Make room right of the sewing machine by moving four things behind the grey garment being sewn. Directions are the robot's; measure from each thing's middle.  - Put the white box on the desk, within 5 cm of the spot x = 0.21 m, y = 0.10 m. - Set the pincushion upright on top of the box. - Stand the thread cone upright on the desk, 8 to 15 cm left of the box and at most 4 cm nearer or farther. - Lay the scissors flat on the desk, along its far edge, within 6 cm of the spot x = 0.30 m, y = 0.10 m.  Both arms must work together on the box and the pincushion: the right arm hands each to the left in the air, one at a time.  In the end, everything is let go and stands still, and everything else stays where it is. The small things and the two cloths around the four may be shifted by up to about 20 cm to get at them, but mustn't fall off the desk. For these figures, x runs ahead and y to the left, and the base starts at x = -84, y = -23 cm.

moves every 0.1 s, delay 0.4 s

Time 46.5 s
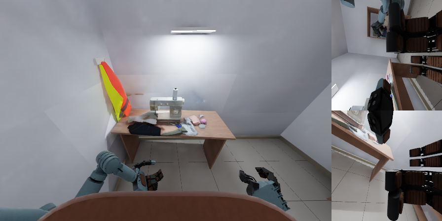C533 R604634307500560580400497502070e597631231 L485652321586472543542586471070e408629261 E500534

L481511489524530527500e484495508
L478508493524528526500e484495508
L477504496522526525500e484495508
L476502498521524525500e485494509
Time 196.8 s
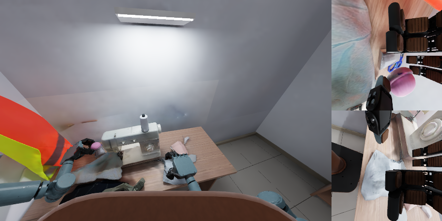C532 R506645319461592495489490401081e599614272 L364647354547583531431513571058e347579271 E500534

hold
hold
L499505501
L499510501
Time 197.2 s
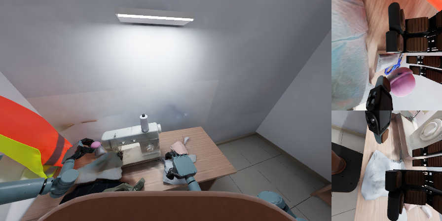C532 R506645319461592495489490401081e599614272 L363648356548582532428515568058e349580271 E500534

L499510501
L499509501
L499509501
L500509500
L500507500
L499506501
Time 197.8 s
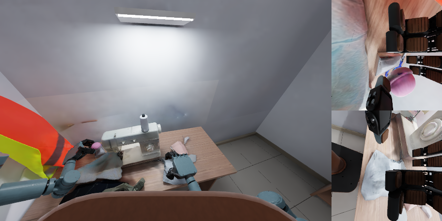C532 R506645319461592495489490401081e599614272 L362652356548582532428516568058e350583272 E500534

L499506500
L500506500
L500506500
L499505501
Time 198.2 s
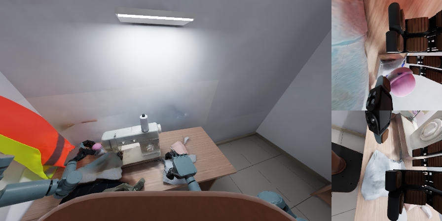C532 R506645319461592495489490401081e599614272 L362655357548582532428516568058e351585272 E500534

L500503500
L500503500
L500504500
L500504500
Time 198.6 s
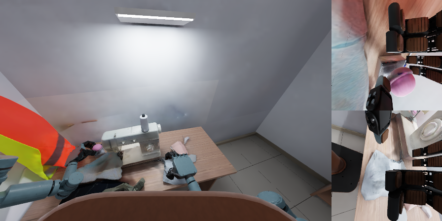C532 R506645319461592495489490401081e599614272 L361657357548582532428516568058e353587272 E500534

L500503500
L500502500
L500502500
L499502500
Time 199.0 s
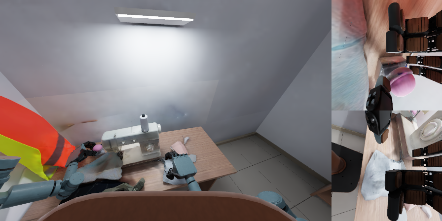C532 R506645319461592495489490401081e599614272 L361659357548582532428516568058e354588272 E500534

L500502500
L500502500
L500502500
L500502500
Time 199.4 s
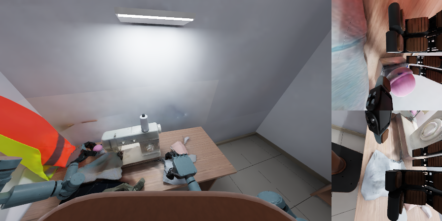C532 R506645319461592495489490401081e599614272 L361660357548582532428516568058e354589272 E500534

L500503499
L500503499
L500503500
L500503500
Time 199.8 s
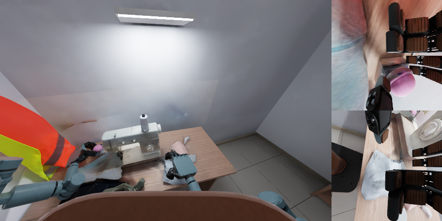C532 R506645319461592495489490401081e599614272 L361660357548582532428515568058e355589273 E500534

L500503499
L500502499
hold
hold
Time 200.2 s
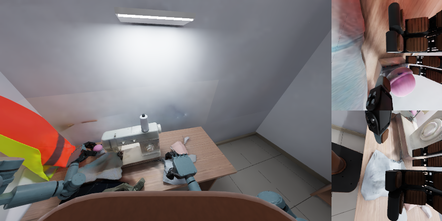C532 R506645319461592495489490401081e599614272 L361660358548581533428515568057e355590273 E500534

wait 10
L500503499
L500505499
L500504499499500500528
L500502499499500501528
L500502499499501501517
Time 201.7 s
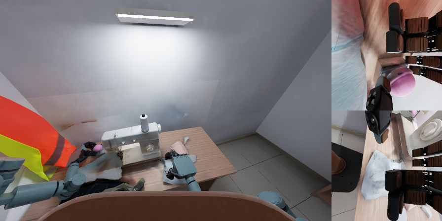C532 R506645319461592495489490401081e599614272 L361660358548581534428514568057e355590273 E500534

L500502499499501500510
L500502499499500500510
L500502498499500500510
L500502498499500500510
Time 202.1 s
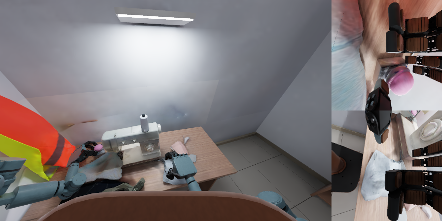C532 R506645319461592495489490401081e599614272 L361661358548581534428514568069e356591273 E500534

L499501499499500501509
L500495499500500501509 B500500494
L499490498500500500509 B500500493
L499487499500500500507 B500500492
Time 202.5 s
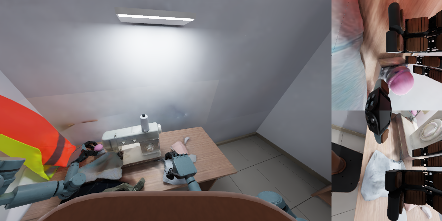C532 R506645319461592495489490401081e599614272 L361661358549581534428515568070e355590272 E500534

L499485500 B500500492
L499490500 B500500494
L500490499
L501488498
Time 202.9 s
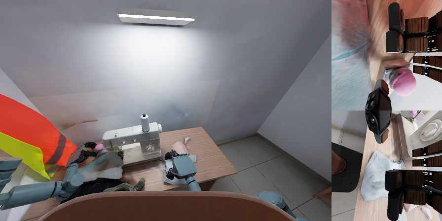C532 R506645319461592495489490401081e599614272 L361660356548582531429516568081e354589272 E500534

L501486498
L500490499
L501490499
L502487498
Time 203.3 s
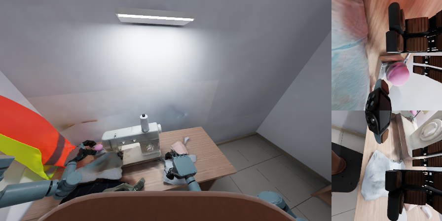C532 R506645319461592495489490401081e599614272 L362655356548582531429516568081e351585272 E500534

L501485498
L500490499
L500496500
hold
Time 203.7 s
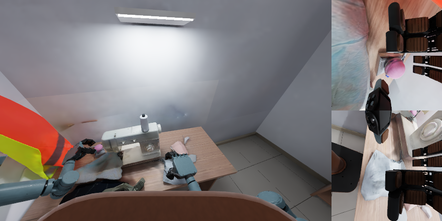C532 R506645319461592495489490401081e599614272 L362650356548582531429516568081e349581271 E500534

hold
hold
L499499501500499499500e500500500
L500495505501497495500e501500501
